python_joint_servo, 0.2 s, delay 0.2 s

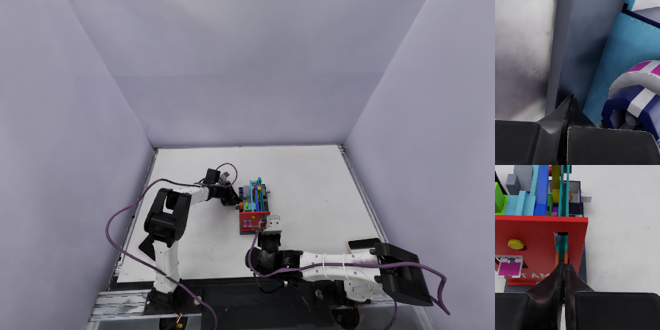R joints 76 86 45 -5 73 43, 221 -39 158, 98 -1 -21, -1 -100 2, 3. L joints -17 123 72 -8 40 -43, 386 59 27, 20 -72 -66, 16 -64 75, 0. Camera -55 41 878, 62 -2 -79, -4 -100 0
right.servo_j([1.335, 1.496, 0.786, -0.085, 1.270, 0.743])
right.gripper.move(0.003)
left.servo_j([-0.299, 2.141, 1.260, -0.146, 0.694, -0.757])
left.gripper.move(0.000)

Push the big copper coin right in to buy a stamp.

right.servo_j([1.425, 1.491, 0.871, -0.390, 1.309, 0.982])
left.servo_j([-0.252, 2.052, 1.234, -0.239, 0.713, -0.715])
